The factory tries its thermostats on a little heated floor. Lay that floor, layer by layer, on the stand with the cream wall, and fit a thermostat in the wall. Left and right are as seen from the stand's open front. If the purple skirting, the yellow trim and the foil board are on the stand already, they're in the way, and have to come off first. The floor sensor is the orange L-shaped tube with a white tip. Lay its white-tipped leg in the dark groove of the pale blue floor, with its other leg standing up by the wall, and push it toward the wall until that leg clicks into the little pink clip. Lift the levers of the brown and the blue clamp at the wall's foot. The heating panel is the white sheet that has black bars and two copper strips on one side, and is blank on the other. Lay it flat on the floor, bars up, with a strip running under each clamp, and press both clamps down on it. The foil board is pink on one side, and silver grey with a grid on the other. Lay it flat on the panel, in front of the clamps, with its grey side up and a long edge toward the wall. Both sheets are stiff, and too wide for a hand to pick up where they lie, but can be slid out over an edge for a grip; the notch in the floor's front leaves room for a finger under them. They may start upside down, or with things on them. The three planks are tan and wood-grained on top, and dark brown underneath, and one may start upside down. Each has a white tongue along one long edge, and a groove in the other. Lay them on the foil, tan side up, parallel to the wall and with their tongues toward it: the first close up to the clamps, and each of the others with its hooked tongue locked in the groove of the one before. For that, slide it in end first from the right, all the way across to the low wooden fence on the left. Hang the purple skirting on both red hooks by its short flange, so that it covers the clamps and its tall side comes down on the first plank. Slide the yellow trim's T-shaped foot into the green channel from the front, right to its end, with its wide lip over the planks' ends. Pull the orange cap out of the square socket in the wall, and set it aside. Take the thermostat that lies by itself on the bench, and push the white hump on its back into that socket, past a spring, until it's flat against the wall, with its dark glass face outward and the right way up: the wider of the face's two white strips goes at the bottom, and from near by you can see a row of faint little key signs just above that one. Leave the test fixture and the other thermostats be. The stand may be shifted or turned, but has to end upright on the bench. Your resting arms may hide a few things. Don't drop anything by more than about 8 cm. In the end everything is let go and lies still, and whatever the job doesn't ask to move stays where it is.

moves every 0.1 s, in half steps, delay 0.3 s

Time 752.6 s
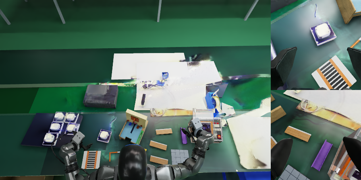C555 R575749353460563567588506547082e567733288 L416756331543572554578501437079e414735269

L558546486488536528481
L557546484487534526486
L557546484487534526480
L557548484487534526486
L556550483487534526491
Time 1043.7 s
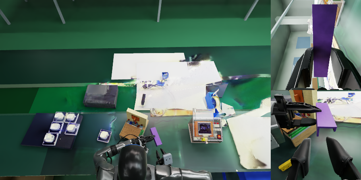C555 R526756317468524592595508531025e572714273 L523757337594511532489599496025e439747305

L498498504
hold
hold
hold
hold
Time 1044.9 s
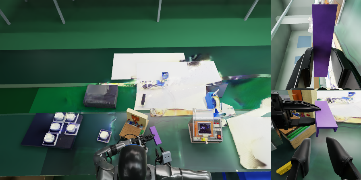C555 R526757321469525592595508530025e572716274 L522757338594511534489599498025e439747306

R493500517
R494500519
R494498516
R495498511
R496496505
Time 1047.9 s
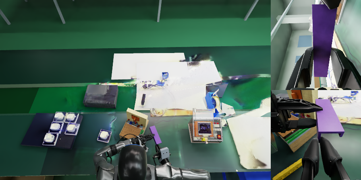C555 R524758326468526591595508531004e572719275 L522756339593510534490599499027e439747306

R499506496 L500494503
R499506496 L500494503
R500506497 L500494503
R500506497 L481494497
R500506497 L460492489
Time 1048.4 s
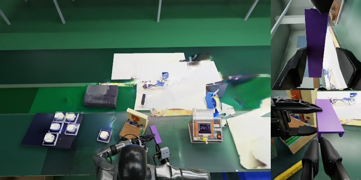C555 R524757326468524592595509530004e572719275 L522757338594511534489599498045e438747305

R502506499 L448490485
R504504499 L449488482
L451484493485494493500
L450484506473484492500
L449484514464478494500
L447486518462476495500
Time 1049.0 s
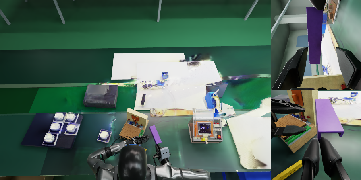C555 R524758326468525591595508531003e572719275 L512757335593512535488599497045e431745301

L447488518462476495500
L447488518461476493500
L447490518462476495500
L445490519462476495500
L445490519462476495500
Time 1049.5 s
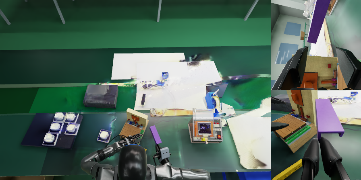C555 R524758326468525591595509531003e572719275 L501756337587520544494595469045e423741295

L444492517462476495500
L444492517462476495500
L444492517461476496500
L444492517461476496500
L443492516461476496500
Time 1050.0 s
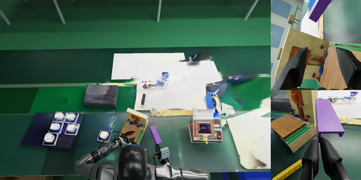C555 R524758326468525591595509531004e572719275 L489755340579532552504582443045e417736291

L443494516461476496500
L443492516462476495500
L441494517462474495500
L438494519461474496500
L439494521462474498500
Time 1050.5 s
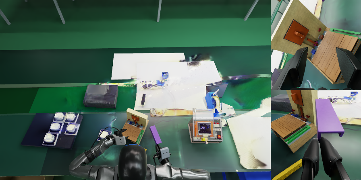C555 R524758326468525591595509531004e572719275 L477754342571546553518561423045e413729288

L439494518462474498500
L438492519462474498500
L438490519462474498500
L438490519463472496500
L437492518462472498500
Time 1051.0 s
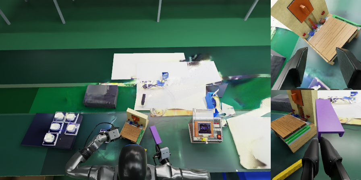C555 R524758326468525591595509531004e572719275 L465754344564560548533535413045e411722287

L437492518461472496500
L435492519461474496500
L433498513459472497500
L432498514460472499500
L451500507473480500500
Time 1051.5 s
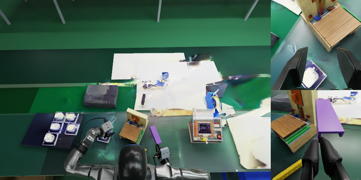C555 R524758326468525591595509531004e572719275 L454751347558571540549509413045e411718290

L469502505487488502500
L484502501496494501500
L489496505
L490494507
L492494506
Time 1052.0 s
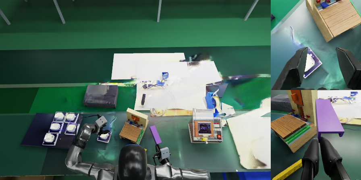C555 R524758326468525591595509531004e572719275 L445752348555578531559490420045e412716294

L492494506
L495494506
R471504511502484499497 L495496503
R443510523502468496497 L498496501
R451512517500474497497
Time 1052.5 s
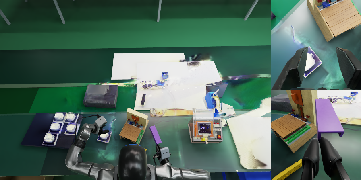C555 R524758326468525591595509531004e572719275 L445751349554578531560490421045e412716294

R450518516498472494497
R439516521498466494497
R452512519499474496497
R451518517498472494497
R440516522501466494497
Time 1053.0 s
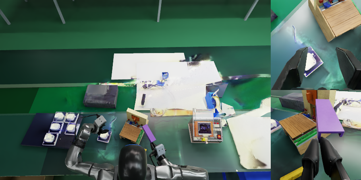C555 R514759330452524584587507548004e571723278 L444751349554578532561491421045e412716294

R453510521502474496497
R460518523498472494497
R454518532500466493497
R455520554503460493497
R471526557500462493497
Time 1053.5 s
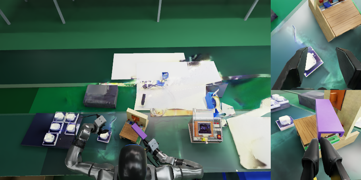C555 R502762335434525571574503567004e569730285 L444751349554578532561491421045e412716294

R488520545499474496497
R503512542500484497497
R510506542502488499497
R512498545504488502497
R510494542504490502497
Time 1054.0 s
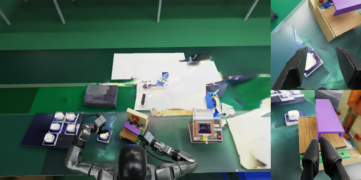C555 R494767343419529551554501584004e565734294 L444751349554578532561491421045e412716294

R508488539507494503497
R505486535507496503497
R505484531507496503497
R505484531507496503497
R503484532505496504497
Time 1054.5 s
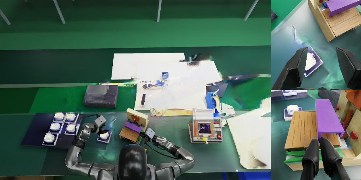C555 R496771349415531543546501589004e562735298 L444751349554578532560491421045e412716294

R503482532505496504497
R502480528505500504497
R501478522506502505497
R498476518506502505497
R498476518506502505497
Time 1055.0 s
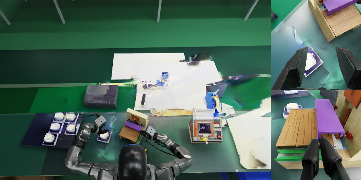C555 R498772352414531539542501591004e561736300 L444751349554578532560491421045e412716294

R497478517505502504497
R498478518506502505497
R499482513505502504497
R500490507
R498492504
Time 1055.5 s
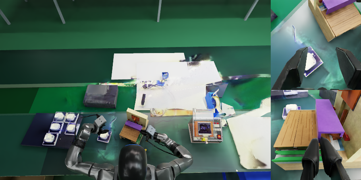C555 R498771353413530540542501591004e561736300 L444751349554578532560491421045e412716294

R500496503
hold
hold
hold
R503504505
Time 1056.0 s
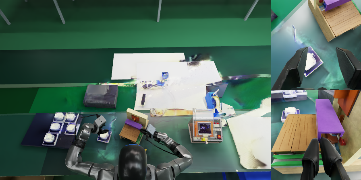C555 R497770354413528541542500591004e560736300 L444751349554578532560491421045e412716294

R506506508
R507508510500500497497
R505508511
R505508511
R505510511
R505506507
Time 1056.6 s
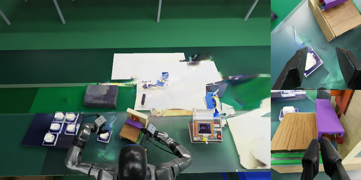C555 R499770356414529541543500590004e560736301 L444751349554578532560491421045e412716294

R502504503
hold
hold
R500506500
R500510500
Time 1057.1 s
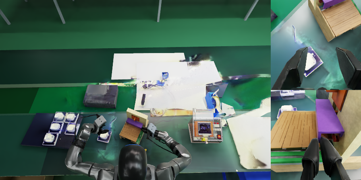C555 R499772357413529541543500590004e559737302 L444751349554578532560491421045e412716294

R500512500
R502514499
R502518496
R502520496
R502518496
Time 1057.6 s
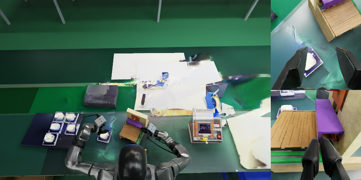C555 R499772357413528541542499591004e558738302 L444751349554578532560491421045e412716294

R502514496
R502512496
R502512496
R502512496
R502508496
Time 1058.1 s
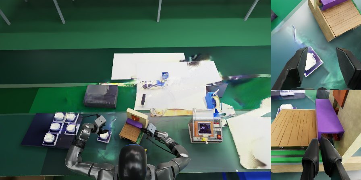C555 R499773357413527541542499591004e558739302 L444751349554578532561491421045e412716294

R500504497
hold
hold
R502502499499500498514
R502502499499500498512
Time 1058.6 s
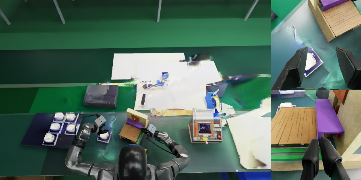C555 R499775357413529541543499590004e558739302 L444751349554578532561491421045e412716294

R500502497499500498508
hold
hold
hold
R514488495
R528474488
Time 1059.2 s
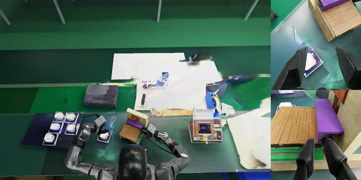C555 R499775357414529541543499590014e558738301 L444751349554578532560491421045e412716294

R534460486
R531448488505500507500
R517460496505500507500
R503474500505500507500
R496482505503500505500
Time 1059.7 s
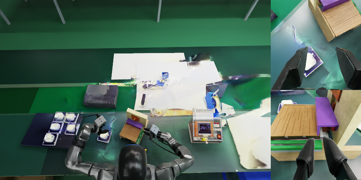C555 R505772354415532541543499590014e562735299 L444751349554578532561491421045e412716294

R499486506
R500488507
R500488507
R502490506
R501492504
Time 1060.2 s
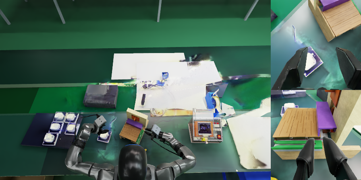C555 R506769353414531540542499591014e564733298 L444751349554578532561491421045e412716294

R500494503
hold
hold
hold
hold
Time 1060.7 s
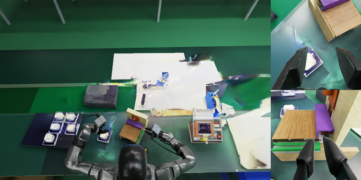C555 R506768354414529541543499590014e564733298 L444751349554578532561491421045e412716294

R499506488501486492500
R500512476503474483500
R501520467506464477500
R501526460503462473500
R501526460505462472500
R503526459505462472500
R503526459503462473508
R504526461503462473508
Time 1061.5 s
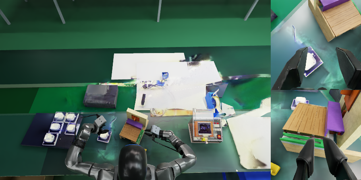C555 R506769349411538524522491597014e564731300 L444751349554578532561491421045e412716294

R505526462503462473508
R505526462505462472505
R504526461503462473506
R503526459503462473500
R501524460503462473500
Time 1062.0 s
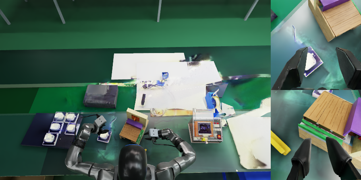C555 R506772342416554501491485598025e563728303 L444751349554578532561491421045e412716294

R501524460503462473500
R503524459503462473500
R504526461503462473500
R504524461503462473500e486508512
R505524462503462473500
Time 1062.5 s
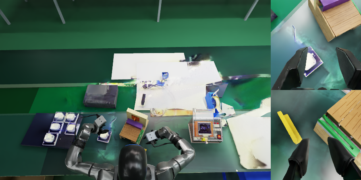C555 R506775334430569481461485591030e561726306 L444751349554578532561491421045e412716294

R504516478503476481500
R505514482503478483500
R504516478503478483500
R503514476503476483500
R503512483501484487500
